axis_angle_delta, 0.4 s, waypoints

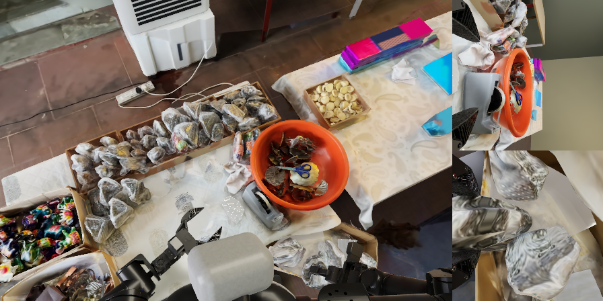R 130 -375 -26, 14 24 -96, -41 -87 -28, 69. L 341 30 178, 66 -74 -14, -75 -66 -6, 92. Camera 40 10 1389, 42 -3 -91, -5 -100 1

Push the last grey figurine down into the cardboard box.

right position: 2.6 0.1 3.2; rotation: 0.13 -0.97 -0.20 0.9; gripper: 2.8
left gripper: 9.2
